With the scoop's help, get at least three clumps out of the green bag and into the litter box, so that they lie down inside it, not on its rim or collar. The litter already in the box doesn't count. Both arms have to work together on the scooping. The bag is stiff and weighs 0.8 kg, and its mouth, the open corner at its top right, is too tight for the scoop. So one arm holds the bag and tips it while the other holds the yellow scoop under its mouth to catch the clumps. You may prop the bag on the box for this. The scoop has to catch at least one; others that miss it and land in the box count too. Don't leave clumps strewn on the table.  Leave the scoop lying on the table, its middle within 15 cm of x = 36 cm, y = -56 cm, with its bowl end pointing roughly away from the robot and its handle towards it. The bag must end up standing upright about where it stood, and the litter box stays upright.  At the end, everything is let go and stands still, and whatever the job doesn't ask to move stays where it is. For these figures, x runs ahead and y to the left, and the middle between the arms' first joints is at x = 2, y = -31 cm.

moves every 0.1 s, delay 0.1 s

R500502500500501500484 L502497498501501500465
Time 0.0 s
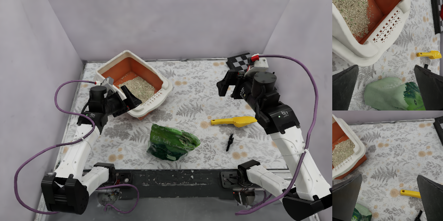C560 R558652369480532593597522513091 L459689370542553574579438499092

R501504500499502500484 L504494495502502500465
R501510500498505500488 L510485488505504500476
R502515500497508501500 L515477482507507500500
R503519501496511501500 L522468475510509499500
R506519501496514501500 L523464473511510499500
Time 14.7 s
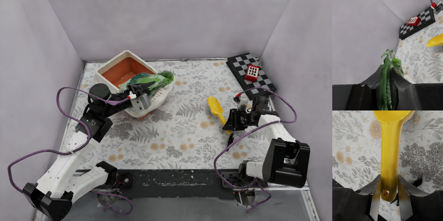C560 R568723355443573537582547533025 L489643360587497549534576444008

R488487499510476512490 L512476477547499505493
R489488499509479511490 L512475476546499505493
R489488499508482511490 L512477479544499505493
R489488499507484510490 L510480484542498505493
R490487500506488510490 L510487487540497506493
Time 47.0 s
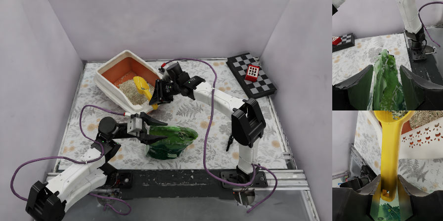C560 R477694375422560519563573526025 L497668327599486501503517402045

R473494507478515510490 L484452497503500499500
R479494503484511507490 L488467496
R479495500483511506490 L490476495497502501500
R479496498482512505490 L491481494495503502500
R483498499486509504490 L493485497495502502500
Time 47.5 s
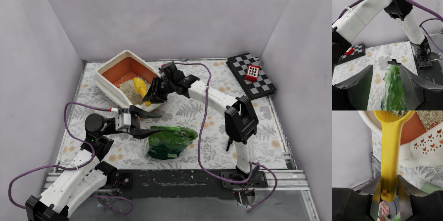C560 R470692377421558518559581499025 L492653327599483502506524403045

R483501499483510503490 L494484496497502501500
R484504500481512502490 L496489496497502501500
R482504502478515502490 L497493497497502502500
R482505501476515502490 L497493497497501501500
R487506500481512500490 L498495497
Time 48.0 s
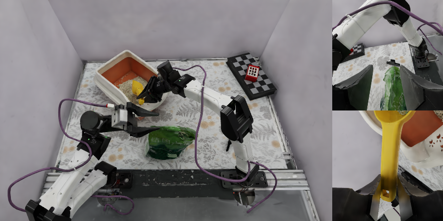C560 R465690377420557517554581477025 L491650326599484501505523403045

R489507502483511500490 L498497498
R491508503485511499490 L499497499
R490508504485511500490 L499496499
R492508502488508499490 L499496499
R492509502488508499490 L499497499
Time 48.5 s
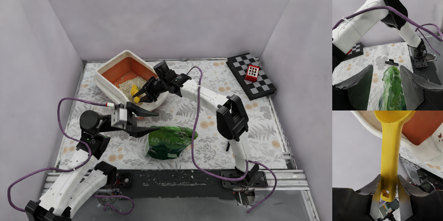C560 R461690379420558515548576456025 L491649326599484501505521402045

R492509503488508499490
R493508502490507499490
R494509501491506498490
R496510500493505498490
R496510500495504498490
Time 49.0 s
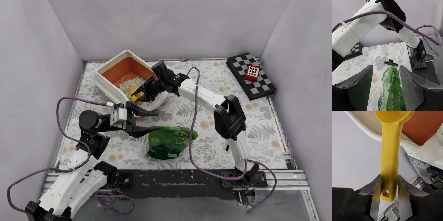C560 R459690380421559514543571445025 L491649325599484501504520402045

R498511499496503498490
R498511499497502497490
R498511499498501497490
R498511499498501497490
R499511499499501497490
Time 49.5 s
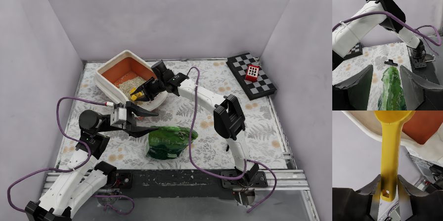C560 R458690380421559514542570442025 L491649325599484501504520402045

R500508499
R501504500
R501502500
hold
hold
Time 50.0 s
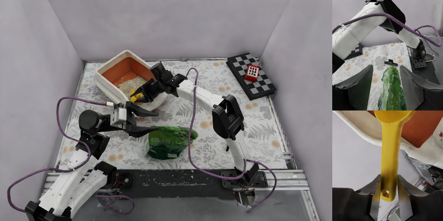C560 R458692380422561514543568441025 L491649325599484501504520402045

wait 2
R502497498
R504493496
R508481491501499498490
R512468486503499497490
R519448479505498495490
R524425474509497495490
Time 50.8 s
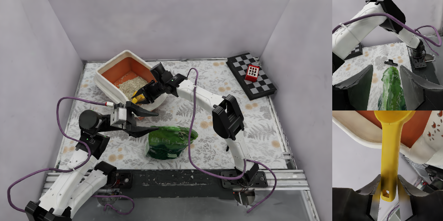C560 R460694378427567512547563438025 L491649325599484501504520402045

R520426479510497499490
R529435483512497496490
R538456488512496492490
R543470492511496487490
R549481499512496486490
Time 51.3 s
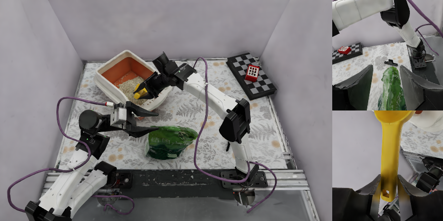C560 R466675372429569516552566446025 L491649325599484501504520402045

R555486506514496485490
R559492511515496486490
R558496515515496486490
R556499515515495486490
R554505514515495485490
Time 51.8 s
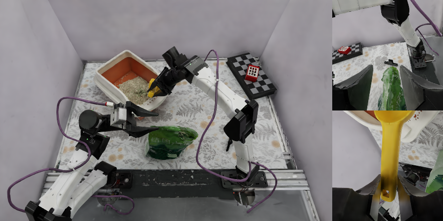C560 R482675375441577522565562456025 L491649325599484501504520402045

R542504510511495488490
R542505511511496488490
R543503513513495489490
R549506515514495487490
R541500513512496490490
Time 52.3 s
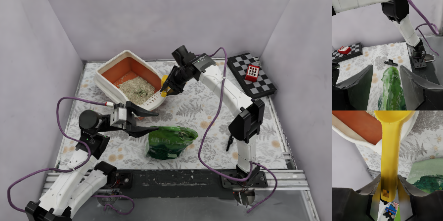C560 R496681380452584527576555466025 L491649325599484501504520402045

R540497516514496490490
R540499516515496490490
R546504517515495488490
R538499517514497491490
R538498519516496491490
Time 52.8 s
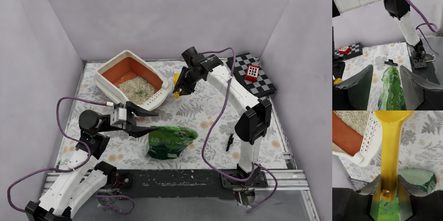C560 R511688384464587533586545474025 L491649325599484501504520402045

R539500519516496490490
R545504519517495488490
R537498518515497491490
R537500518516496490490
R537502517517496489490
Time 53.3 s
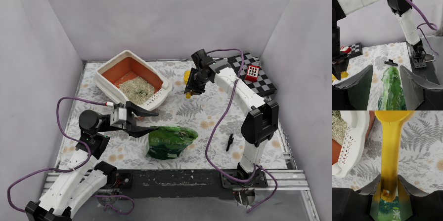C560 R523693388473588539591537481025 L491649325599484501504520402045

R543507516518495487490
R536502516516497490490
R536502516517497490490
R535504514518496490490
R541511510518496488490
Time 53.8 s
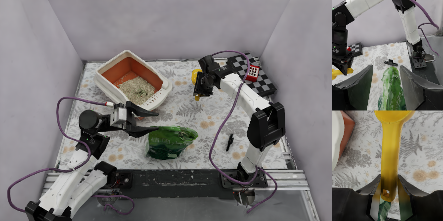C560 R536702389482586547596525491025 L491649325599484501504520402045

R533503512516497490490
R530504510516498491490
R527507506517498491490
R531516497516498490490
R526508501514499492490
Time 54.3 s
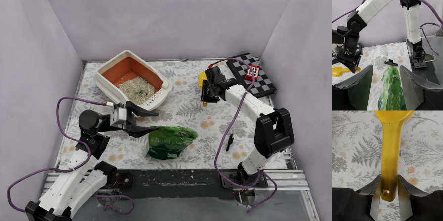C560 R545711386489584553599515497025 L491649325599484501504520402045

R520505502515499494490
R516506499515499495490
R517515489514499495490
R513509492512500496490
R511508494512500496490
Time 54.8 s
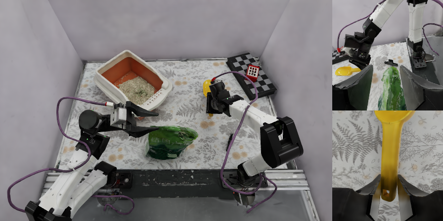C560 R554723377495581558600506500025 L491649325599484501504521402045

R507508495513500496490
R508512490512499496490
R507509492511499496490
R506505500511500497490
R504502505511500498490
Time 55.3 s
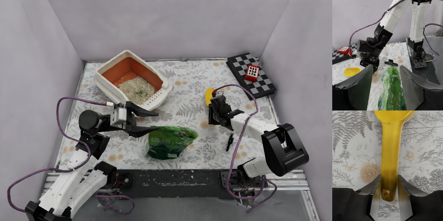C560 R556731370498578562600502501025 L491649325599484501504521402045

R503503506510500499490
R503502505509500499490
R502501505508501499490
R502499505508500499490
R502500506507501499490
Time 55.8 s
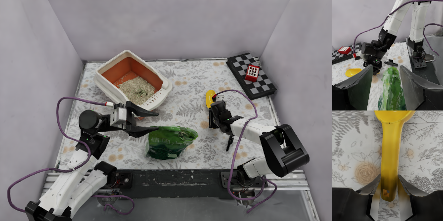C560 R557734369498576565600501502025 L491649325599484501504521402045

R502502506506501499490
R502504506505501499490
R502504506504501499490
R502502505503501499490
R503502503503501498490
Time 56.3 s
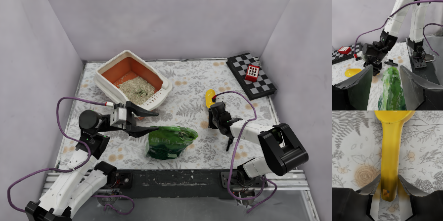C560 R557736370498574568600502502025 L491649325599484501504521402045

R503501502
R503501502
R503501502
R503501502
R502500501
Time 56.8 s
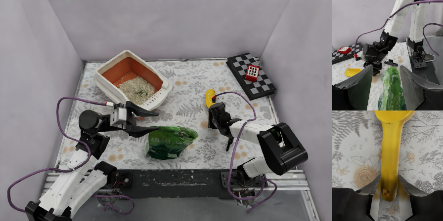C560 R557736370499573569600501501025 L491649325599484501504520402045

hold
hold
hold
hold
R500499500500499501522
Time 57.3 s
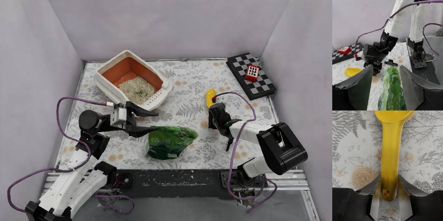C560 R557736370500572569600499501025 L491649325599484501504520402045

R500500500500499501522
R500500500500499501520
hold
hold
hold
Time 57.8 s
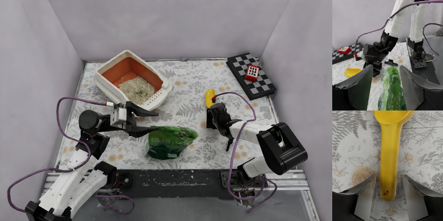C560 R557736370499572570600499502045 L491649325599484501504520402045

hold
R499495498
R499491497
R500479494
R501468490
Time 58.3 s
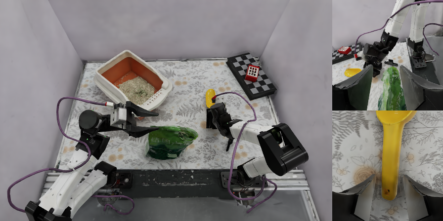C560 R557735370498572570600500503045 L491649326599484501504520402045

R501456486
R500446485
R500448483497501499500
R502456480495502498500
R505473480494503497500
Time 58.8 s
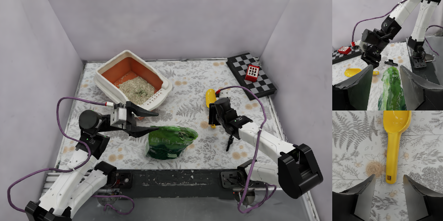C560 R556717368495568573600503504045 L491649326599484501504520402045

R506484482493503496500
R507492487495503497500
R505494493497503497500
R504493497499503499500
R502492499500503499500
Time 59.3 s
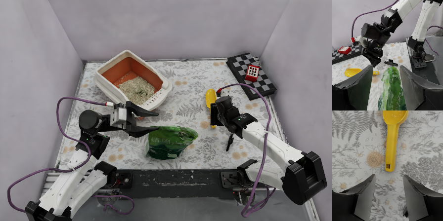C560 R557713363497573569600500504045 L491649326599484501504520402045

R502491500500503500500
R501491501501503500500
R501491502501503500500
R501495501
R501498500
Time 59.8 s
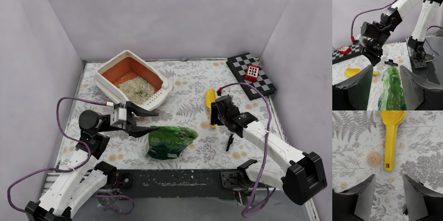C560 R557711363498572569600500502045 L491649326599484501504520402045

hold
hold
hold
hold
hold
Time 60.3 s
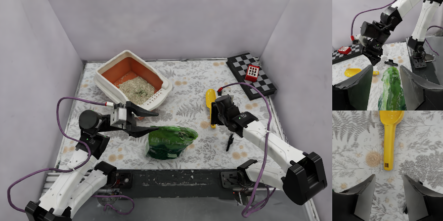C560 R558711363499573569600500501045 L491649326599484501504520402045

hold
hold
hold
hold
hold
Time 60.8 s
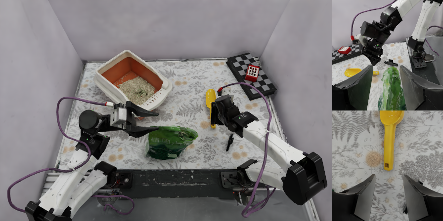C560 R558711363499573569600500501045 L491649326599484501504520402045

hold
hold
hold
hold
hold
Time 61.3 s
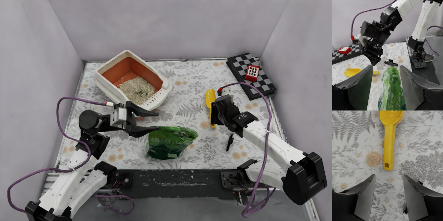C560 R558711363499573569600500501045 L491649326599484501504520402045

done
